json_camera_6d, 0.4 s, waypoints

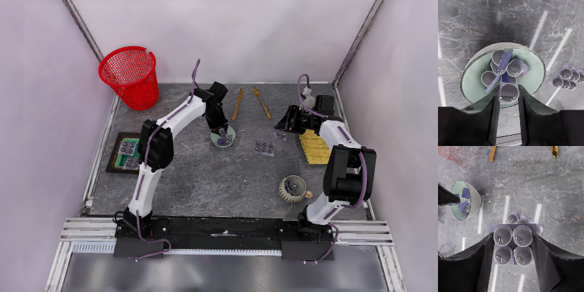R 259 -79 989, -54 -19 82, 82 12 56, 50. L 15 -63 1046, 25 30 92, 92 -37 -13, 22. Camera 956, -4 -49 -87
{"right": {"position": [0.259, -0.079, 0.989], "rotation": [0.209, -0.974, -0.090, 0.817, 0.124, 0.563], "gripper": 0.050}, "left": {"position": [0.015, -0.063, 1.046], "rotation": [-0.300, -0.880, 0.367, 0.921, -0.367, -0.127], "gripper": 0.022}}

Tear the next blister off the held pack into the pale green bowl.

{"right": {"position": [0.398, -0.098, 1.018], "rotation": [0.027, -0.975, -0.221, 0.998, 0.016, 0.054], "gripper": 0.043}, "left": {"position": [0.005, -0.061, 1.055], "rotation": [-0.293, -0.894, 0.339, 0.929, -0.350, -0.121], "gripper": 0.017}}
